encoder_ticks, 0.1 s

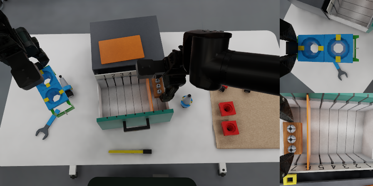R joints -101 -29 117 -93 -46 38 35, 507 -68 112, 10 24 -96, 98 13 14, 67. L joints -115 59 -113 -95 -6 -22 -78, 507 311 273, 17 11 -98, -53 84 0, 26. Camera 174 -3 850, 39 1 -92, 0 -100 -1
903,1722,3377,988,1525,2480,2449,67,734,2718,763,968,1981,1798,1155,26

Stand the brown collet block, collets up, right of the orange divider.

931,1733,3384,1013,1534,2465,2438,27,734,2718,763,968,1981,1798,1155,0
